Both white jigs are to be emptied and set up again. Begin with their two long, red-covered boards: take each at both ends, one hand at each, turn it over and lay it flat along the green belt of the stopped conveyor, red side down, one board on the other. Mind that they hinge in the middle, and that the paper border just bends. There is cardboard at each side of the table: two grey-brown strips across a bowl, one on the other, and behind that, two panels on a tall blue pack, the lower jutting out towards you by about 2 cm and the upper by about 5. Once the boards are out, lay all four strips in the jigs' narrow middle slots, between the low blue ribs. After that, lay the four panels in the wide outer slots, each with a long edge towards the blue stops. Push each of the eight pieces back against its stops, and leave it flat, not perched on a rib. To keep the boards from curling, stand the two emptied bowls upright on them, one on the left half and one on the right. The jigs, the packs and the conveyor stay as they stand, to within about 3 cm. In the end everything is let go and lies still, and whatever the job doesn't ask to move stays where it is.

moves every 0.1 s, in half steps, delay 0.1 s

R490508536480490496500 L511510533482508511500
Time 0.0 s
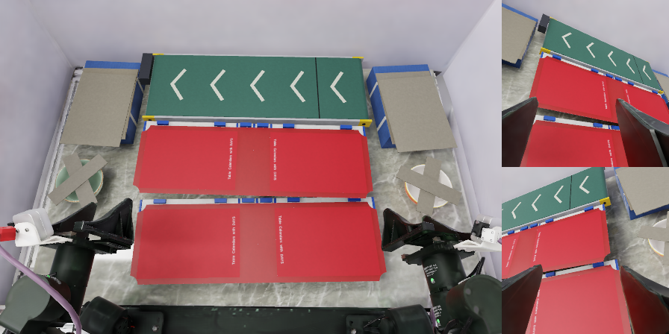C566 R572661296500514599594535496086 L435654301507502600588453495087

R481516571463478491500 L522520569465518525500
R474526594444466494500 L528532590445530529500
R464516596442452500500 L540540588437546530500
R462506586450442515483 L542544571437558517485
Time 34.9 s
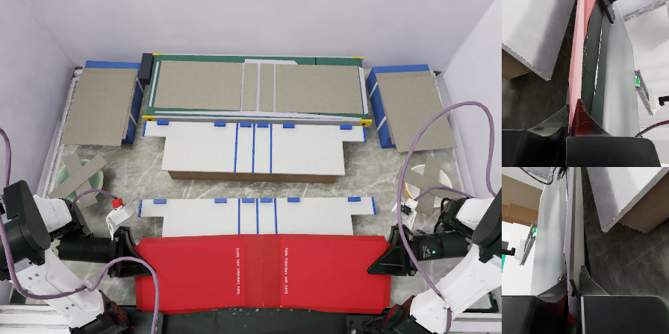C566 R566712280401516496512585552002 L446712281598518495513415449003

L501494498
L502496501
L502496501
L502496501
R497490503483514504499 L499488502482486493499
R496484505467526511499 L498480506466472487499
R491478511453538517499 L492474509452462482499
R490474515443546522499 L489472509442458476499
R486472538439554527499 L485476527440458474499
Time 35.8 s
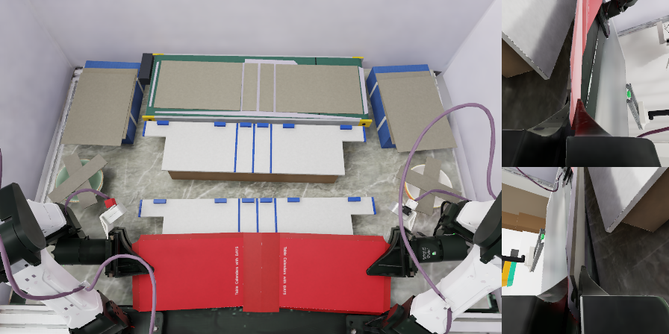C566 R565710280401513501512590542002 L445710282599514505514409460002

R483472556442556527499 L480478544441456473499
R486466580452550519499 L485470569452460482499
R490456600461546511499 L493458590460464489499
R492438607479532497499 L501436599475478502499
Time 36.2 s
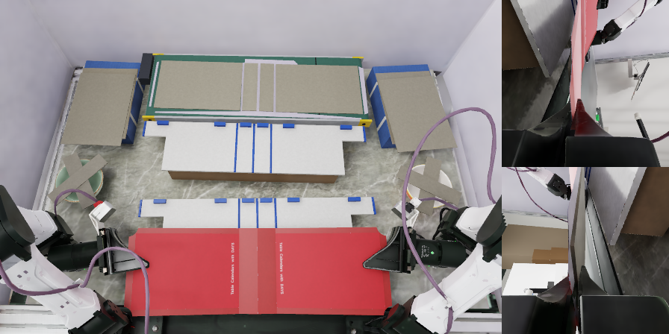C566 R563707284402508517511598516002 L442707286598508519511402486002

R496418611492518485499 L508418600490490515499
R499432587498514487499 L509432572494494510499
R501456557495514496499 L506458542492494503499
R503486530492512503499 L502492515487496497499
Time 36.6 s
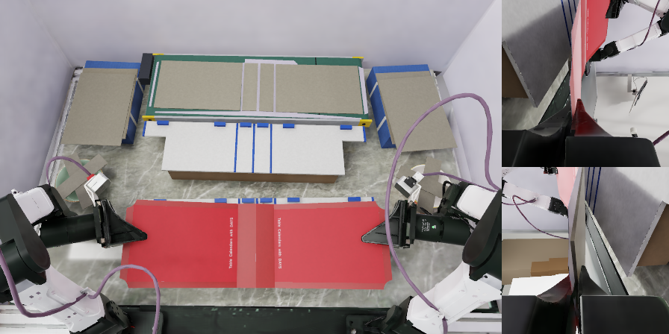C566 R561698296404517521520597513002 L442697298596516523519403489002

R506498524495512506499 L502504510491496495499
R504498522499510504499 L502506510495498496499
R504498522500510506499 L502506510
R504498522502510504499 L502506510
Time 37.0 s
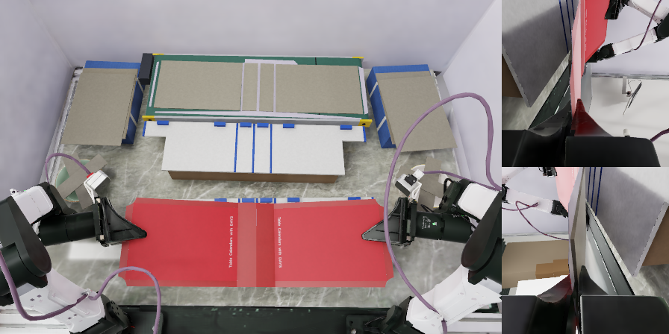C566 R561697297404518522520598508002 L442696299596517523519402494002

R504498522505510504499 L502504510
R504496520506508502499 L502502510
R502496515506508502499 L502502507
R502498510506506502499 L502502504
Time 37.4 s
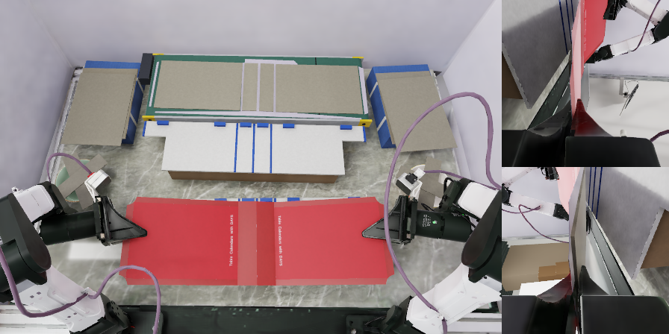C566 R562697298404517524519598507002 L442696299596516524517402495002

R500500506
hold
hold
R498500496
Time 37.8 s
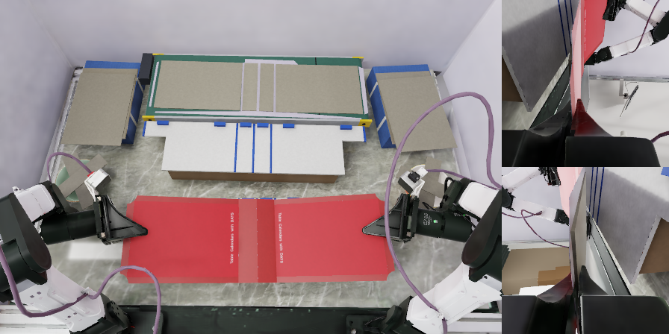C566 R562697300405515527518598508002 L443696300596515525517402495002

R500500494 L500504497
R498502493 L500502497
R498502493 L498502496
R498502493 L498502496
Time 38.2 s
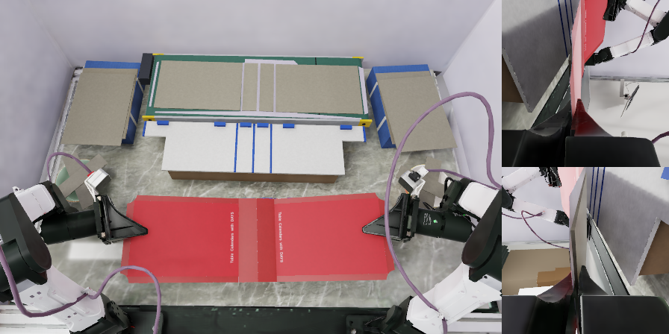C566 R562696300405515527518598509002 L443696300596515525517402494002

R498502493 L498502496
R498502493 L498502496
R495476503502488489499 L504478511506508511499
R488452514508480478499 L507452525513516522499
R484420537522472466499 L512420547526524534499
R479396548534464455499 L515400558539530544499
R480402554542466455499 L517406560544530544499
